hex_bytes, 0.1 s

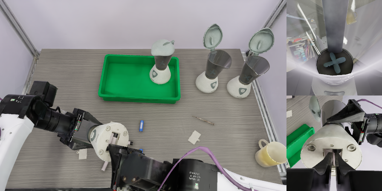R -79 549 147, -73 61 31, -66 -75 -7, 7. L -139 602 209, 73 69 -1, 31 -32 89, 61. Camera 850, 0 86 50, 100 -1 0

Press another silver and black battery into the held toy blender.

8117FA75B7FD7F7805ECD80780180080180E802C2C
